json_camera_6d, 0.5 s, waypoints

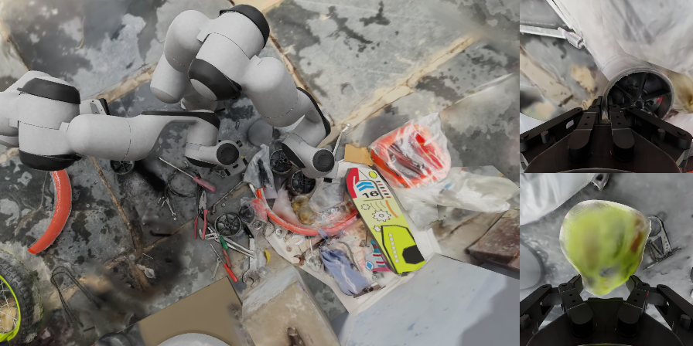R -143 -93 1150, -13 -11 99, -84 54 -6, 63. L 194 -11 1135, 1 8 100, -19 98 -8, 8. Camera 1170, 0 -8 -100
{"right": {"position": [-0.143, -0.093, 1.150], "rotation": [0.522, 0.838, 0.162, -0.843, 0.535, -0.055], "gripper": 0.063}, "left": {"position": [0.194, -0.011, 1.135], "rotation": [0.981, 0.194, -0.020, -0.195, 0.978, -0.076], "gripper": 0.008}}

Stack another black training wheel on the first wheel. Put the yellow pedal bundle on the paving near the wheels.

{"right": {"position": [-0.200, -0.075, 1.068], "rotation": [0.517, 0.841, 0.157, -0.847, 0.529, -0.046], "gripper": 0.023}, "left": {"position": [0.167, -0.012, 1.029], "rotation": [0.968, 0.250, -0.021, -0.251, 0.965, -0.076], "gripper": 0.000}}
